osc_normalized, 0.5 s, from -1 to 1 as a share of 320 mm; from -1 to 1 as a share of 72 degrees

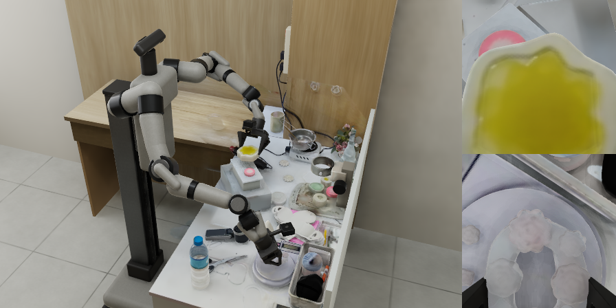R 593 -304 91, 39 28 -88, 58 -81 0, 56. L 351 125 204, -3 -71 -70, -99 9 -5, 82. Camera 863 -1439 1310, -29 77 -56, 93 36 0

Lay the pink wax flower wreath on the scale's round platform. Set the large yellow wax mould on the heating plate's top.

[0.000, 0.000, 0.000, 0.000, 0.000, 0.000, -0.08, -0.042, -0.002, -0.004, 0.013, 0.021, -0.033, -0.47]
